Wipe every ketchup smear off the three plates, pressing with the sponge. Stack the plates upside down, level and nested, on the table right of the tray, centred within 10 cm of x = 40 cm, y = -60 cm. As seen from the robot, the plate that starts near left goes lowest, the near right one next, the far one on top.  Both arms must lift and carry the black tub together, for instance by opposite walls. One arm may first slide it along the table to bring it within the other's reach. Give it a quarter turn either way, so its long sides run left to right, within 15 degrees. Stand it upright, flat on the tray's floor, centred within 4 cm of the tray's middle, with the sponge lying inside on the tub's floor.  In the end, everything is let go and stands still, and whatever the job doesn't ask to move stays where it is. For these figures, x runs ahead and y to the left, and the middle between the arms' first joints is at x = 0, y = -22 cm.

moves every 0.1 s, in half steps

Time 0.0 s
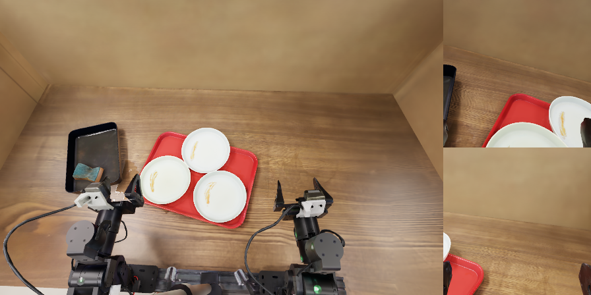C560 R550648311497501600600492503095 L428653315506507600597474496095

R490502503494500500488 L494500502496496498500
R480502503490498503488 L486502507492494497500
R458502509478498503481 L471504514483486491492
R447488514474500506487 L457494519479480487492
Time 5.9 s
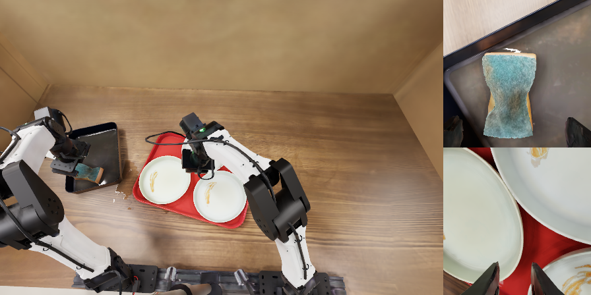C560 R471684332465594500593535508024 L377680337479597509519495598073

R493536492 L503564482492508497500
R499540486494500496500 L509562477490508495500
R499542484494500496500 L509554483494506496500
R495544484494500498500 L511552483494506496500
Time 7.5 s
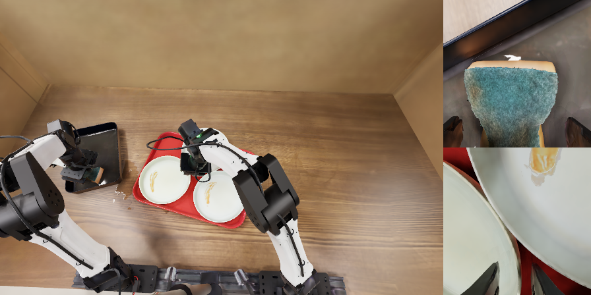C560 R468694333465594499593535506024 L376694336479598507521498598073

R501520478 L509516485496504498500
R501520478 L505510492
R501514482 L504504498
R499508490
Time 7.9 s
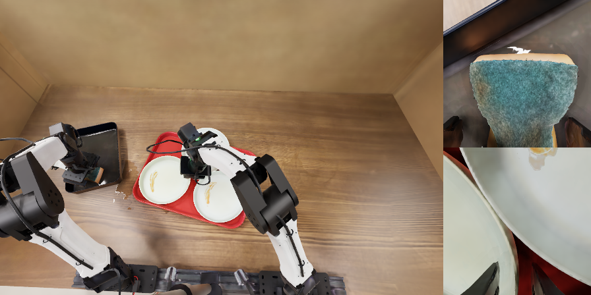C560 R468696331466594497594534506024 L377696334480598505522499597073

hold
hold
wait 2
L502500500500500500495
L502498500500500500495
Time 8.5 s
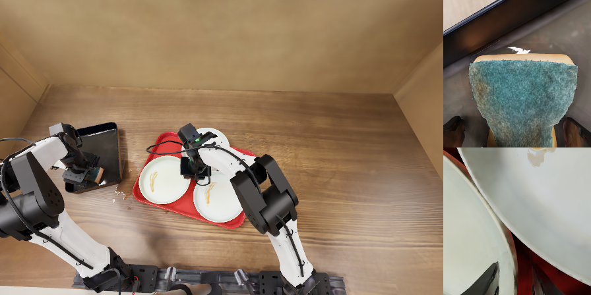C560 R468696330466594497594534506024 L377696334480598506522499597070

L502498500500500500494
L500498502500500500494
L502498502500500500494
L500498502500500500494
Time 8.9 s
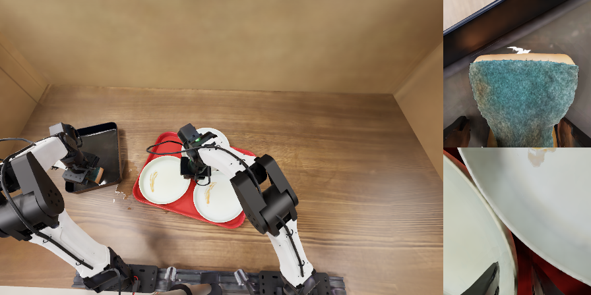C560 R468696330466594497594534506024 L377696334480598505522499597062

L500498502500500500494
L500498502500500500494
L500498502500500500494
L500498500500498500494
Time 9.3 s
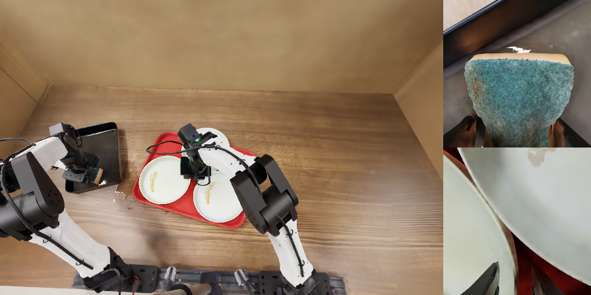C560 R468696330466594497594534506024 L377696334480598505522499597054

L498498500500498500494
L498498500500498500494
L500498502500500500494
L500498502502500500494
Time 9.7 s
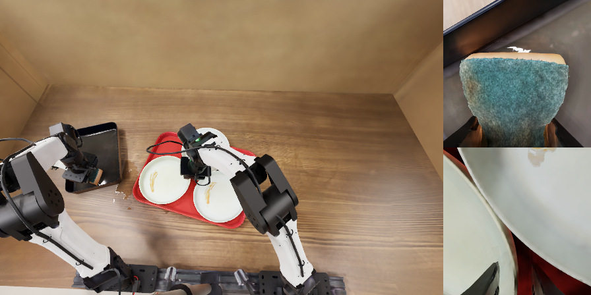C560 R468696330466594497594534506024 L377696334480598505522499597046

L498498502502500500494
L500498500500500500494
L500498502500500500494
L500498502500500500494
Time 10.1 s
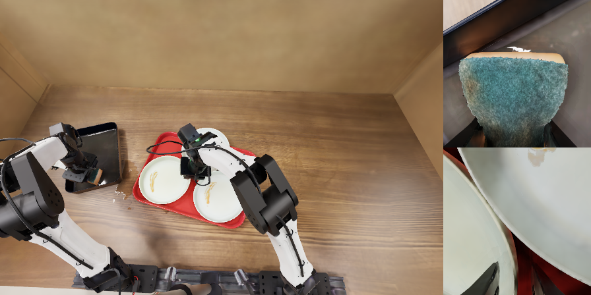C560 R468696330466594497594534506024 L377696334480598505522499597041

L498498504502500500494
L498498504502500500495
L500498502500500500507
L500486502
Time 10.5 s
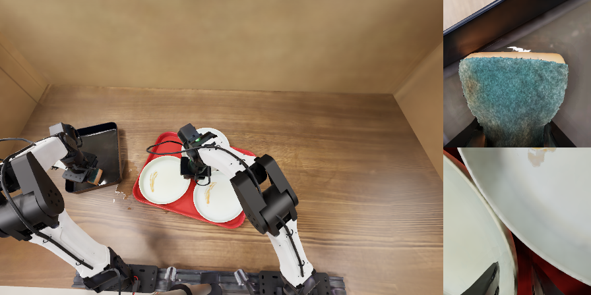C560 R468696330466594497594534506024 L377696334480598505522499597040

L498472502
L498444506504502502500
L497416510506506502500
L501402516510518503500
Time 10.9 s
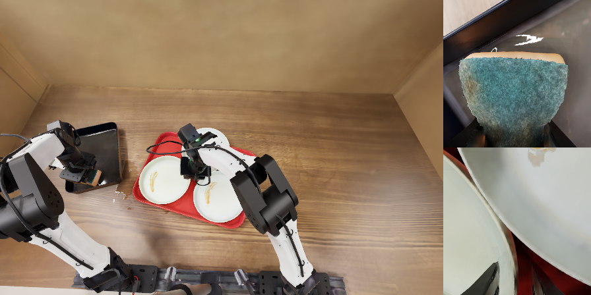C560 R468696330466594497594534506024 L378690332483599501523504597040

L505398522514530505500
L519416517512542505500
L533432514508550503500
L547446513506556504500
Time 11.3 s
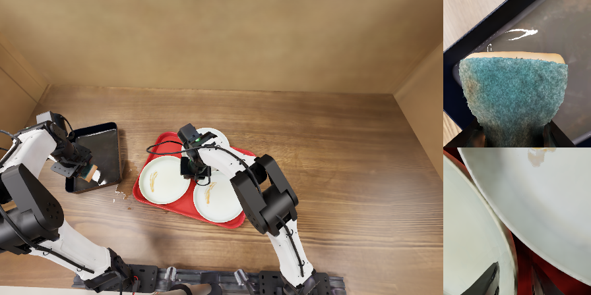C560 R468696330466594497594534506024 L381680333482598507540501592040

L555452510506560502500
L560462504506560502500
L564474496502560500500
L570486491500560500500
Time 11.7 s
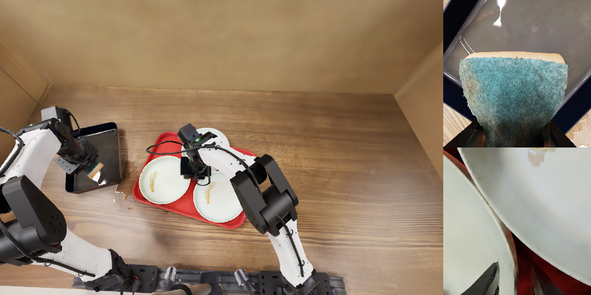C560 R468696330466594497594534506024 L389674334484598514564499577040

L569490489498560500500
L569492489500560500500
L569492489500558500500
L569494489500558500500
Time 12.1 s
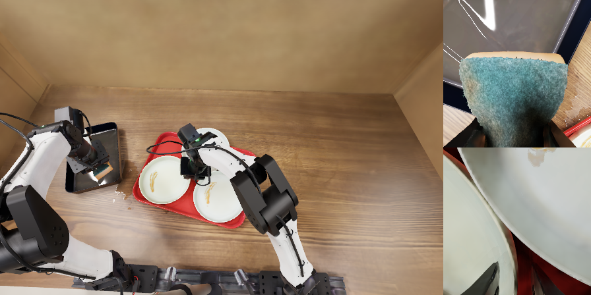C560 R468696330466594497594534506024 L399673334488598516583501556040

L570496491502558500500
L567498489502558498500
L568500491502558498500
L568502493502560500500
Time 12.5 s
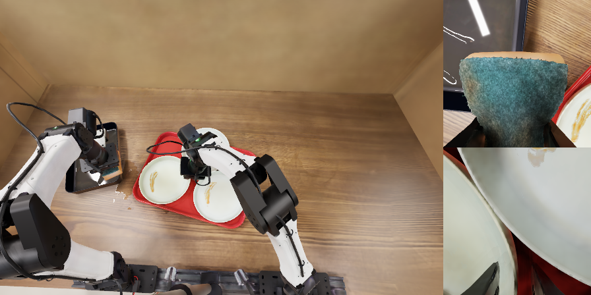C560 R468696330466594497594534506024 L409673333494598517595501531040

L570504493504560500500
L568504493504560498500
L568504493504558498500
L568506493504558498500
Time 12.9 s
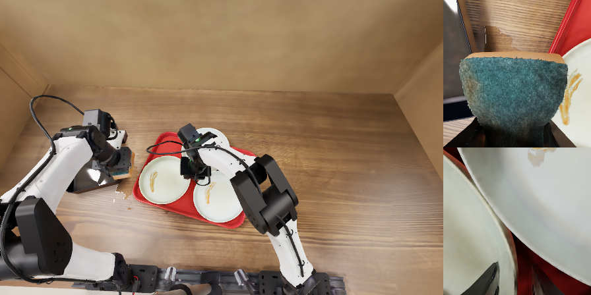C560 R468696330466594497594534506024 L419674332499598518600501503040

L570508493504558498500
L568510491504558498500
L566512492504558498500
L561516490504556498500
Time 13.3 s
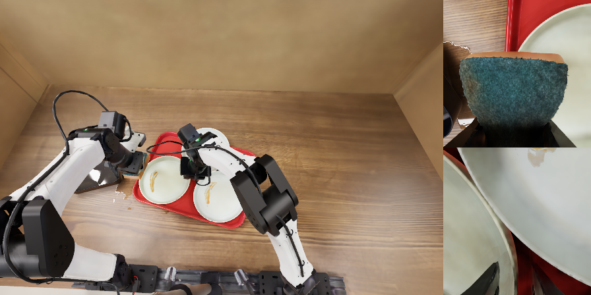C560 R468696330466594497594534506024 L429676332504598518597501476040

L555518490504552498500
L545518491502544498500
L537520489500538498500
L531522490500532498500
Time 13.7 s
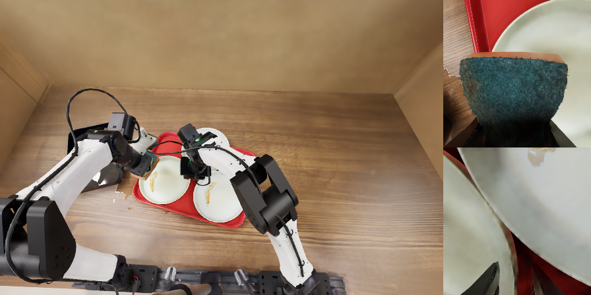C560 R468696330466594497594534506024 L434677332507598519590502457040

L527526488498528496500
L525528488496526496500
L523526488496524496500
L523526488498522498500
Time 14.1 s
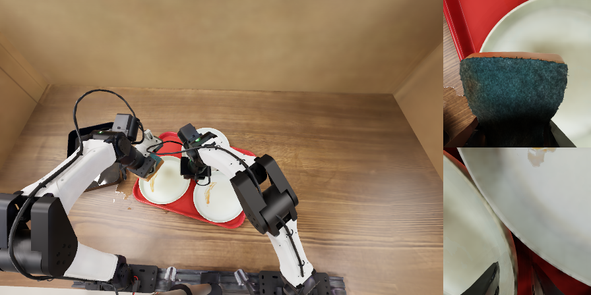C560 R468696330466594497594534506024 L437679332509598518585501448040

L521528489498522498500
L519526489498518496500
L515522489496514496500
L511516489498510496500
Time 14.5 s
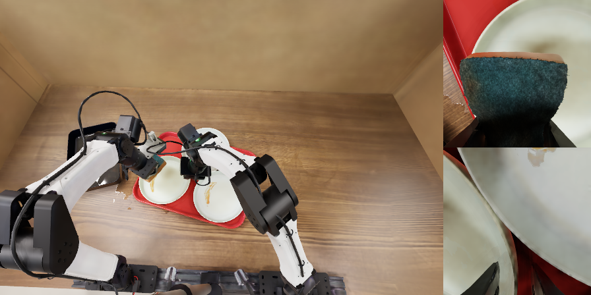C560 R468696330466594497594534506024 L438681332510598517582501443040

L511514489498508496500
L511512489498508496500
L511512489498506496500
L509510491498506498500
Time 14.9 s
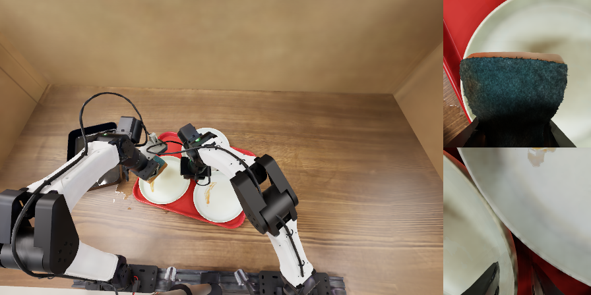C560 R468696330466594497594534506024 L439682331511598516581500441040

L506506496
L502502498
hold
hold
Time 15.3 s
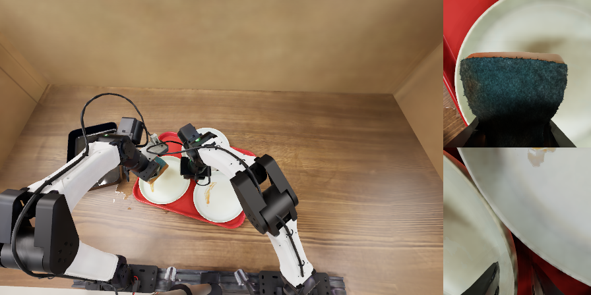C560 R468696330466594497594534506024 L439682331512598516580500440040

hold
R502500500502500500477 L500508502
R504500500502500500477 L502516502
R504500500500500500494 L504534502
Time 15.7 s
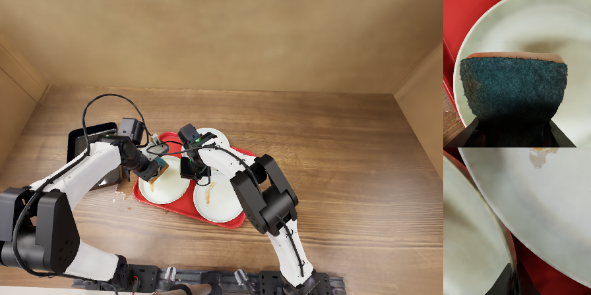C560 R468696330465594497594535506003 L440684332512598517580500440040

R506498500 L506546502
R504498500 L506552500
R504498500 L506552500
R504498500 L502542498498494500500
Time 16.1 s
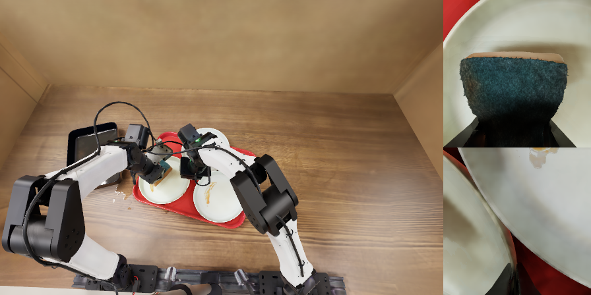C560 R468696330465594497594535506003 L441693332512598516579500439040

R504498500 L500536496498490500500
R504498500 L498524494498478500500
R504498500 L496516494498468500500
R504498500 L493514488496456500500
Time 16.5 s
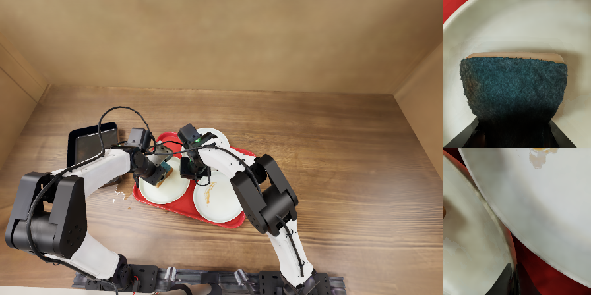C560 R468696330465594497594535506003 L441696333512598519584500445040

R504498500 L489510483494448500500
R504498500 L488510477494440500500
L486512473494436500500
L484512469492434501500
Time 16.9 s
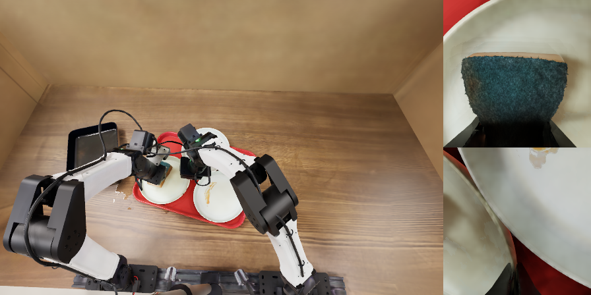C560 R468696330465594497594535506003 L442696332509597523594499466040

L484514467490432501500
L484516465490432503500
L483518463490432503500
L483520461490434503500
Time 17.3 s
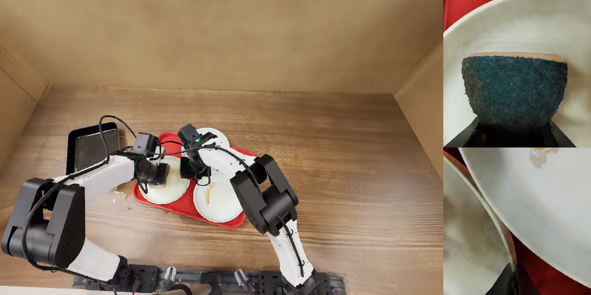C560 R468696330465594497594535507003 L442696331503597524600498493040

L483520461490436503500
L483522463490446503500
L484522465490456503500
L486514465490468503500
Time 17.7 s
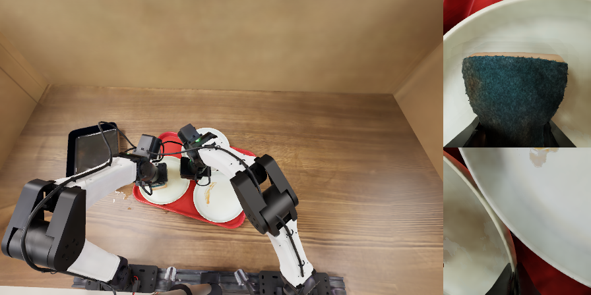C560 R468696330465594497593535507003 L442696330499597525599498515040

L486506465488478503500
L486478469490484503500
L486452471490488503500
L483426485496492502500
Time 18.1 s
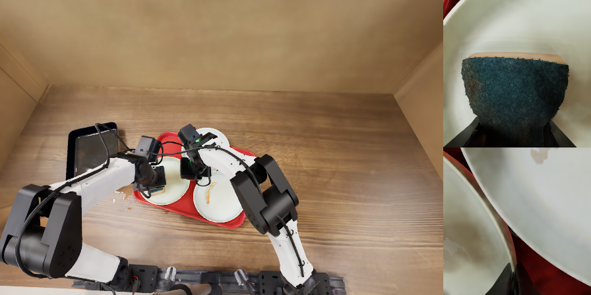C560 R468696330465594497593535507003 L440694323496599516598501520040

L483406509506492500500
L486408527514494499500
L464416528516494499500
L439424520512496501500
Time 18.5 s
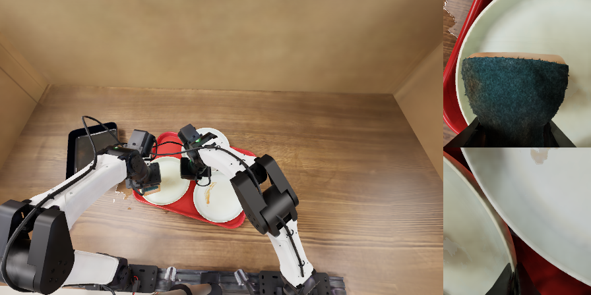C560 R468696330465594497593535507003 L437685322497599515598500522040

L435430514512496501500
L437440516514500501500
L441452516512502501500
L443460512510502501500
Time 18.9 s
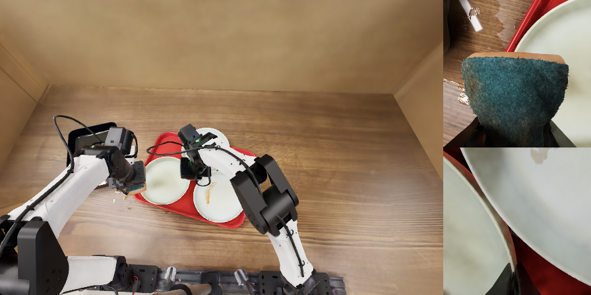C560 R468696330465594497593535507003 L427680321496599515597500524040

L451462511510502503500
L459462513510502503500
L467466510510502503500
L471468512510500501500
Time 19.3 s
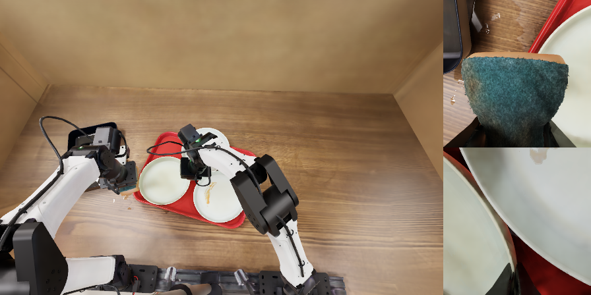C560 R468696330465594497593535507003 L422679321496599516597500522040

L473468512510500501500
L473470510508500501500
L473470510508500503500
L471470510508498503500
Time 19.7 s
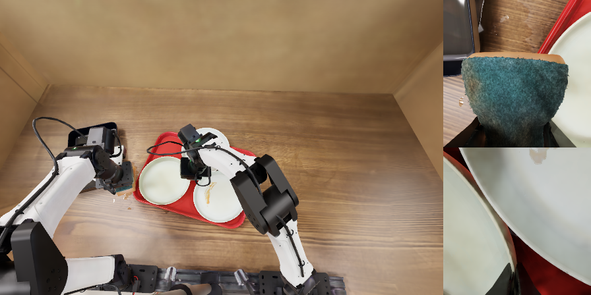C560 R468696330465594497593535507003 L420679321497599516598500521040

L475470510508498503500
L481470511510498503500
L487470511510498503500
L487470511508496501500
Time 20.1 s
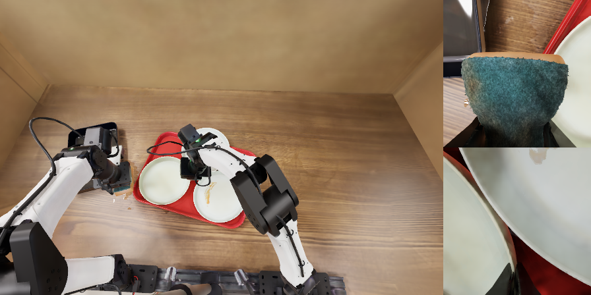C560 R468696330465594497593535507003 L418679321497599516598500521040

L487472511508496501500
L487472511508496501500
L491474513508498503500
L493480511506498504500
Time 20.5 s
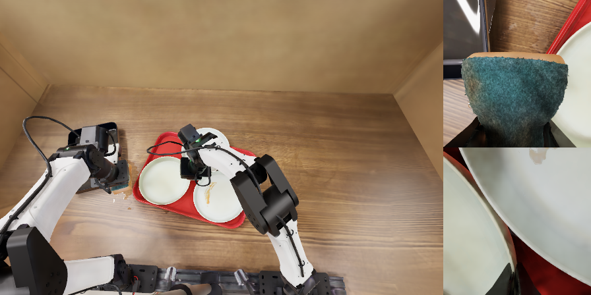C560 R468696330465594497593535507003 L417676322496598519598499522040

L494490504
L496498502
hold
hold
R500490502
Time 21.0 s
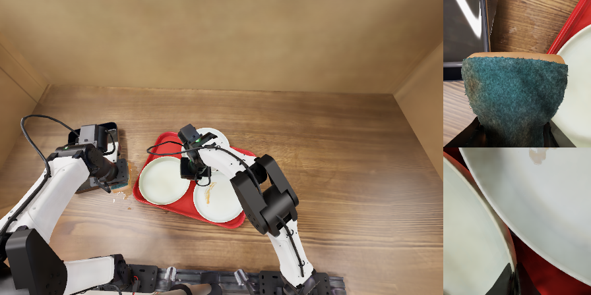C560 R468696330465594497594535507003 L417675322496598520598499522040

R500478500
R500452502502498500498
R498428502504498500498
R503404510512494497498
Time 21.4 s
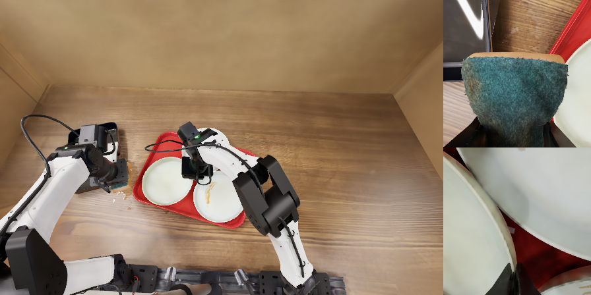C560 R472692329472596495596528505003 L417675322496598520598500522040

R507386516520490495498
R523382520525486486498
R536388522531480478498
R550400525532476474498
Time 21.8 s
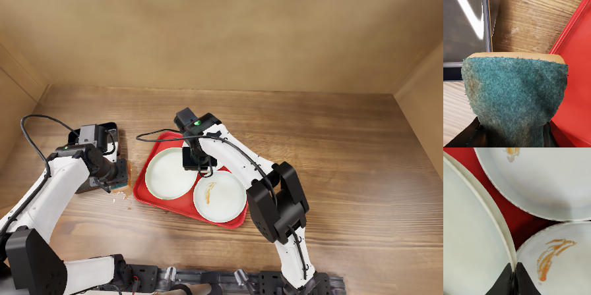C560 R479675331484599503598515511003 L417675322495598520598500522040

R560410526534474470498
R570418527534474468498
R578422531534474466498
R580430533530476466498
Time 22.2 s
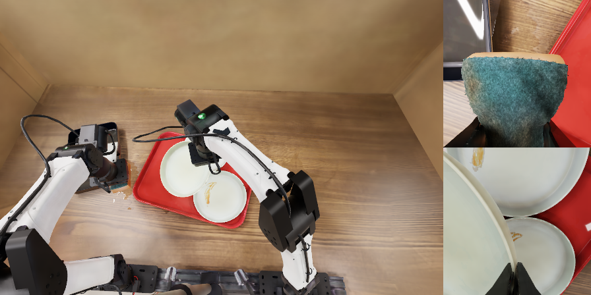C560 R491664333502599517597494522003 L417675322495598520597500522040

R580438535528478468498
R568450532522480474498
R570456527520480473498
R574462523518480471498
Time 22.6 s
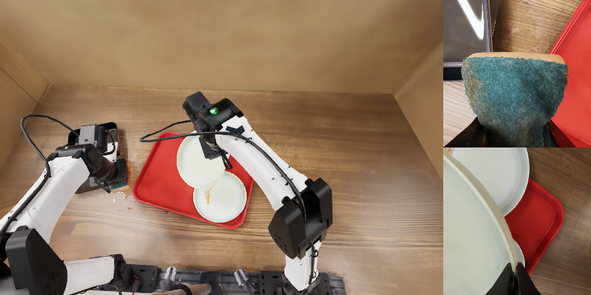C560 R502655338515594531593476528003 L417675322495598520597500522040

R569474517514482471498
R573478519516484471498
R576480521516482469498
R571482517514484471498
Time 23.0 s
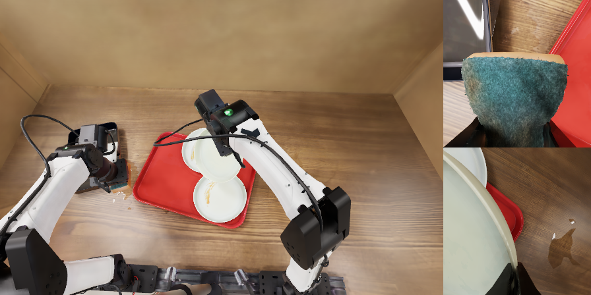C560 R514650342525587541587461530003 L417675322495598520597500522040

R575480519514482469498
R580482521514482467498
R573486517512484467498
R577488517512484465498
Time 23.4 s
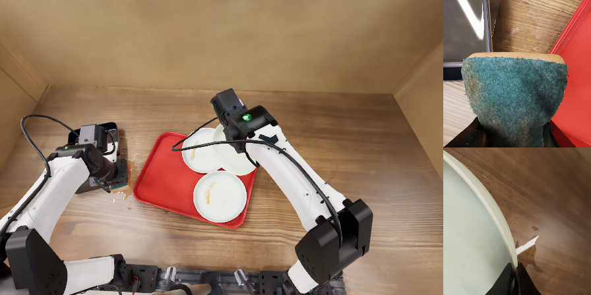C560 R526646346534578553579446529003 L417675322495598520597500522040

R579488519512482463498
R575492513508484465498
R579492513508482463498
R579494515508482463498
